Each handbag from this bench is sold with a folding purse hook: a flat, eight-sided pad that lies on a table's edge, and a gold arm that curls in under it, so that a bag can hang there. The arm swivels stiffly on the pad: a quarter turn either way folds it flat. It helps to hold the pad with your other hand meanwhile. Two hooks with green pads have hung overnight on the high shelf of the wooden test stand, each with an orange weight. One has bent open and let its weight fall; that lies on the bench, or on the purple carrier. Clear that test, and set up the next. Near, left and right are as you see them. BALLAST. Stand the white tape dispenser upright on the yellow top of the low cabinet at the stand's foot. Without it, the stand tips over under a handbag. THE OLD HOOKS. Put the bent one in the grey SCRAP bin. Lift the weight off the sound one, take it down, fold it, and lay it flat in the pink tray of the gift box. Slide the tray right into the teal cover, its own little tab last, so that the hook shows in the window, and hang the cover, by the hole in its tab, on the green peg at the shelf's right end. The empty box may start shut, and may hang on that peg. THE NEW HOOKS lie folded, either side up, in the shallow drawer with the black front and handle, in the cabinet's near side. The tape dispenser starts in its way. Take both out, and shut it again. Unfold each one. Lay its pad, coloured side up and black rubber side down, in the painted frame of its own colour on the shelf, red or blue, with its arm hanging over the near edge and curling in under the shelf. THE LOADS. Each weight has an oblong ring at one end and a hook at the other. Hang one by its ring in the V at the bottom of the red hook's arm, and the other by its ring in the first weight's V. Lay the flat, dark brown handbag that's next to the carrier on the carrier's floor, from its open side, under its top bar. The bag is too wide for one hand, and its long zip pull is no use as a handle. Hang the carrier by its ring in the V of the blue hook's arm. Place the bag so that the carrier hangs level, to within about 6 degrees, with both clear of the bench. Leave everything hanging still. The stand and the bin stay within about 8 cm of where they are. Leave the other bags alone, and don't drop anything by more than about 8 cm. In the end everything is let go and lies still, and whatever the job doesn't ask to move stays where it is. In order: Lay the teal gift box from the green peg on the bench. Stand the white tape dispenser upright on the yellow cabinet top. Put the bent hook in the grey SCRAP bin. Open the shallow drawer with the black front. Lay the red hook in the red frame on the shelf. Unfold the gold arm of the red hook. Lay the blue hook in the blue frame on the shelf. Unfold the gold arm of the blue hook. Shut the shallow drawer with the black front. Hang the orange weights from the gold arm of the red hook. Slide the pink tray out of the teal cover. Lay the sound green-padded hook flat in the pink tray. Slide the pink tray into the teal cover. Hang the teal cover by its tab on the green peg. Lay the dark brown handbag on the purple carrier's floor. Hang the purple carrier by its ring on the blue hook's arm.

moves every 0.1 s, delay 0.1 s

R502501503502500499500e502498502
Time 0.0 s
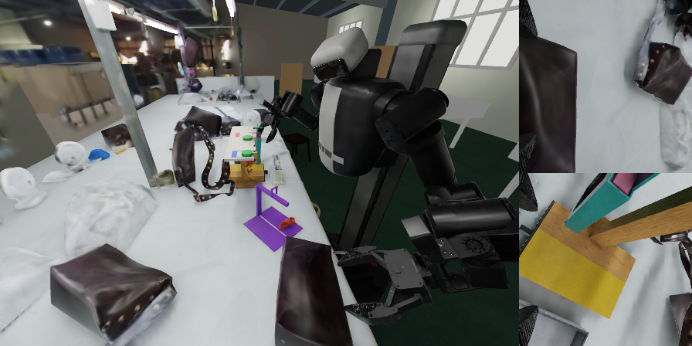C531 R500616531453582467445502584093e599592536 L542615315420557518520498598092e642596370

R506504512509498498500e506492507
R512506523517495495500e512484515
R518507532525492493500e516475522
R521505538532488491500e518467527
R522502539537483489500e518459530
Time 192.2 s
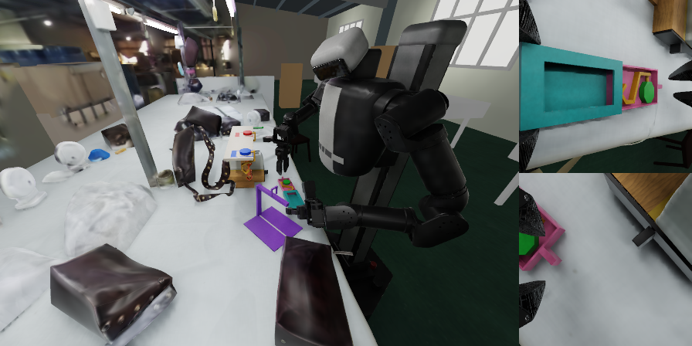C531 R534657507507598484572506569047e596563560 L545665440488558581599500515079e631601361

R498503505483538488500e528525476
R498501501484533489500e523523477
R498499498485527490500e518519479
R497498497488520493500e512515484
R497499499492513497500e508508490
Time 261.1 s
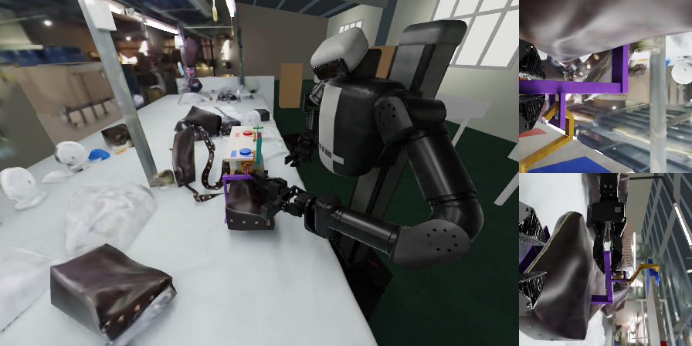C531 R534621470440500420420500560027e585560563 L489609426428500569500400500014e598586325

L501505501
L501505501
L502505501
L501504501
L501503501
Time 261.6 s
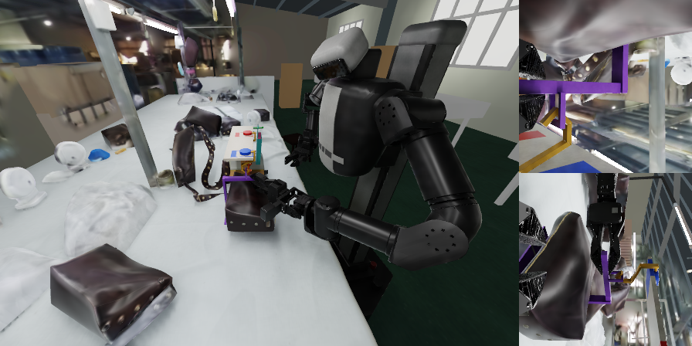C531 R534621470440500420420500560027e585560563 L489611425428500569500400500014e598587325

L502502501
L502501501
L501501501
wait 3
L500501500501500500515
L500500500501500500515
L501501500500500500513
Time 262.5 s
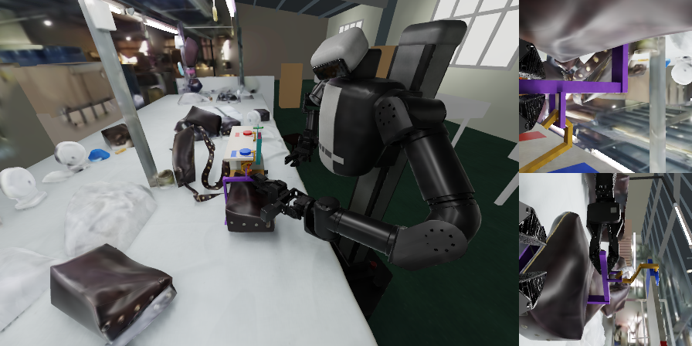C531 R534621470440500420420500560027e585560563 L489611426428499570501400499023e598587326

L500502500499500499506
L500503499
hold
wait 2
L504501495
L508501491
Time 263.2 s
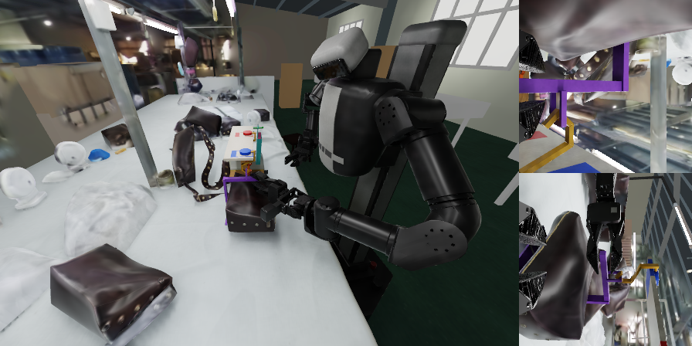C531 R534621470440500420420500560027e585560563 L490611425428500570500400500028e599586325

L511501489
L511500490
L510500490
L509500491
L508500492
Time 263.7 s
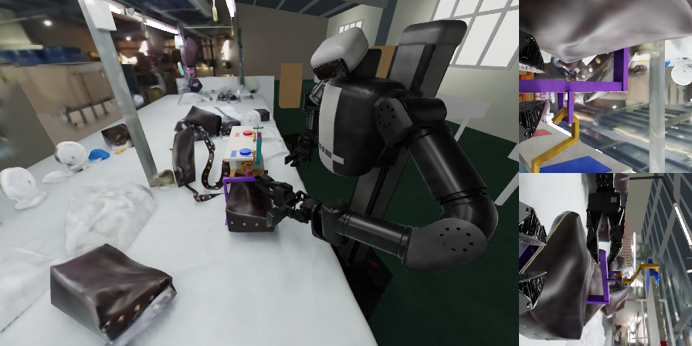C531 R534621470440500420420500560027e585560563 L495611420428500570500400500028e602582321

L507500494
L506500495
L505500495
L505500494
L505500494
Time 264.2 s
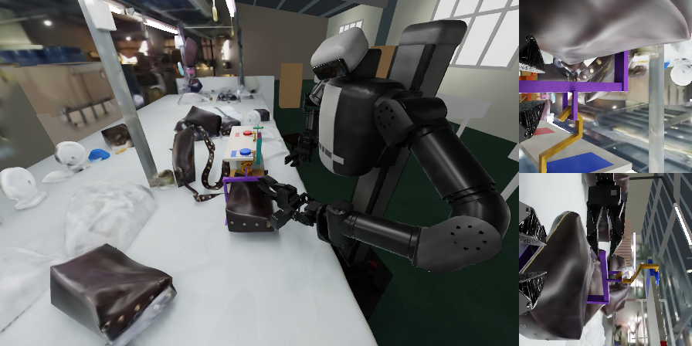C531 R534621470440500420420500560027e585560563 L497611418428500570500400500028e604579319

L505500495
L505500496
L504500497
L503500497
L503500497
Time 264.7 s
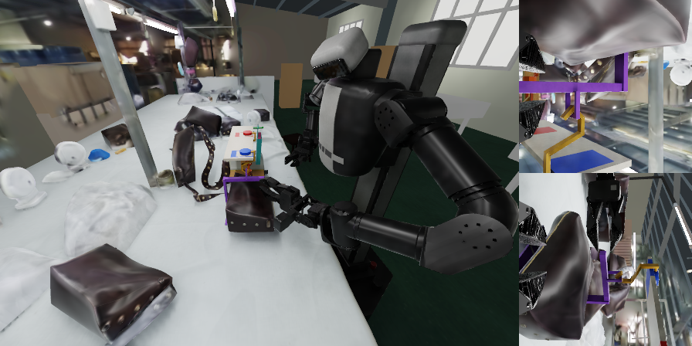C531 R534621470440500420420500560027e585560563 L500611416428500570500400500028e605576317

L503500497
L503500497
L503500497
L503500498
L503500498
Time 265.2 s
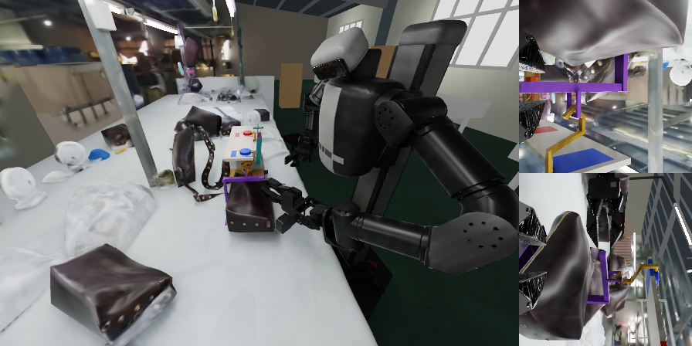C531 R534621470440500420420500560027e585560563 L501611414428500570500400500028e606575316

L503499497
L503499497
L503500497
L503500498
L502500499
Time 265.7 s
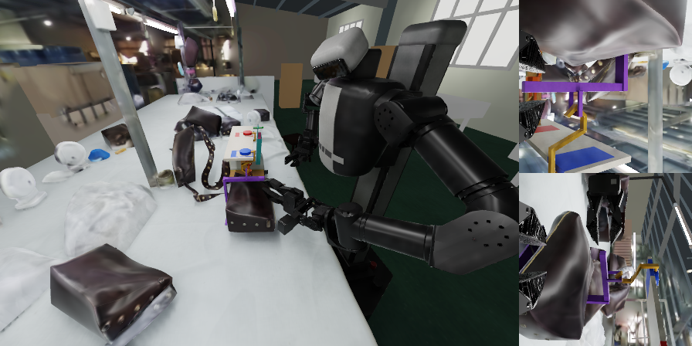C531 R534621470440500420420500560027e585560563 L502611413428500570500400500028e607573316

hold
hold
hold
hold
hold
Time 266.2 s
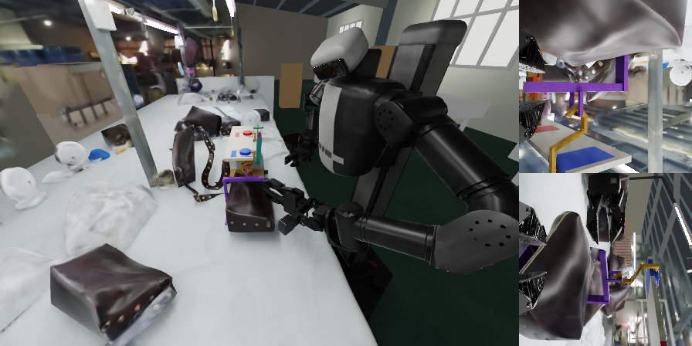C531 R534621470440500420420500560027e585560563 L503611413428500570500400500028e607573315

hold
hold
hold
hold
hold
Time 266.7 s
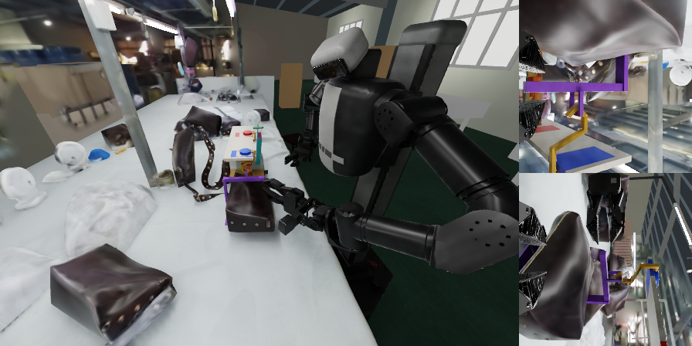C531 R534621470440500420420500560027e585560563 L503611413428500570500400500028e607573315

hold
hold
hold
hold
hold
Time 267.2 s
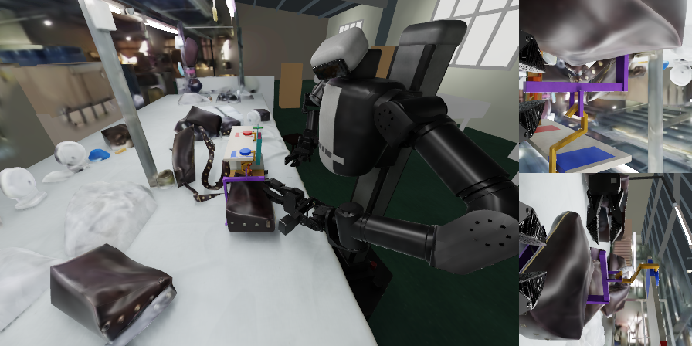C531 R534621470440500420420500560027e585560563 L503611413428500570500400500028e607573315

done
